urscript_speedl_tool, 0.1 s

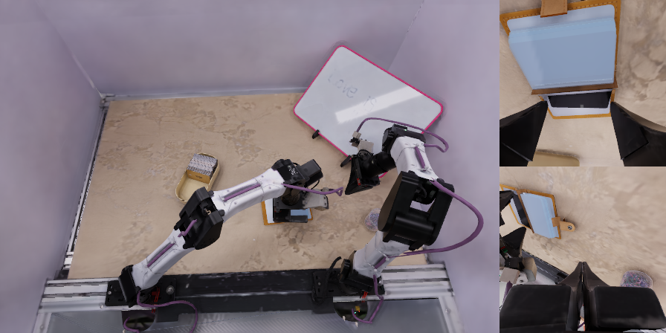R 297 849 364, -47 88 5, 88 47 10, 0. L 86 914 330, 14 99 1, -3 1 -100, 89. Camera 938, -1 88 47, 100 2 0

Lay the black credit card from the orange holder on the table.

speedl(in_tool([0.000, 0.000, 0.000, 0.00, 0.00, 0.00]), a=5) # right
rq_move(255) # right
speedl(in_tool([-0.002, 0.000, 0.019, 0.00, 0.00, 0.00]), a=5) # left
rq_move(1) # left
